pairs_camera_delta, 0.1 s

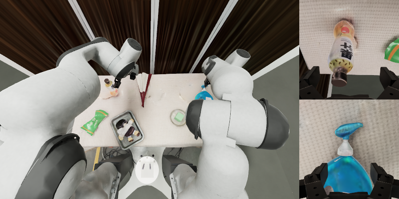R 465 -102 846, 2 38 92, 99 13 -7, 60. L -224 -123 728, -50 34 80, 3 93 -37, 85. Camera 861, 1 -38 -92

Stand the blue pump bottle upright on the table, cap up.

R: position x=-10 y=-9 z=+2 rotation rx=+0.0 ry=-1.2 rz=+0.3 grip=+1 | L: position x=+8 y=+12 z=-22 rotation rx=-0.3 ry=+12.1 rz=-6.1 grip=+1
